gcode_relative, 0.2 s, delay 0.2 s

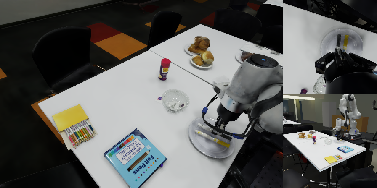R 340 27 30, -2 -1 -100, -41 91 0, 14. Camera 250 526 597, 53 -46 -71, -59 -80 7

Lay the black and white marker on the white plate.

G91 G1 X0.3 Y0.2 Z0.3 A0.0 B-0.1 C0.1 S25.5
